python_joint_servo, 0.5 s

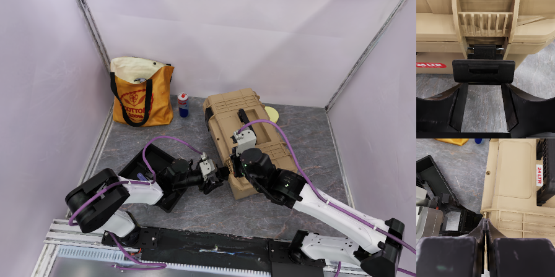R joints 58 68 60 -24 27 14, 241 -42 258, 78 42 -46, 48 -88 1, 0. L joints -43 84 22 46 23 6, 229 1 119, 39 -89 -23, -92 -40 0, 50. Camera -144 30 953, 55 3 -84, 9 -100 3
right.servo_j([1.009, 1.187, 1.055, -0.411, 0.477, 0.243])
right.gripper.move(0.000)
left.servo_j([-0.755, 1.459, 0.386, 0.809, 0.398, 0.110])
left.gripper.move(0.050)

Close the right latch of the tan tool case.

right.servo_j([1.030, 1.202, 1.059, -0.405, 0.494, 0.254])
left.servo_j([-0.728, 1.244, 0.443, 0.536, 0.439, 0.113])
left.gripper.move(0.048)
